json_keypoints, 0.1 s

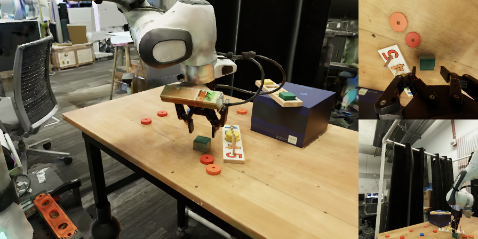R 512 -67 51, 19 9 -98, -44 90 0, 59. Camera 12 -583 397, 58 71 -40, 78 -63 0
{"arm": {"points": [489.3, -77.8, 167.9, 529.9, -102.6, 50.8, 495.0, -31.5, 50.5]}}

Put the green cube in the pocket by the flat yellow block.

{"arm": {"points": [490.0, -78.8, 156.5, 529.8, -102.9, 39.0, 493.7, -32.6, 39.0]}}
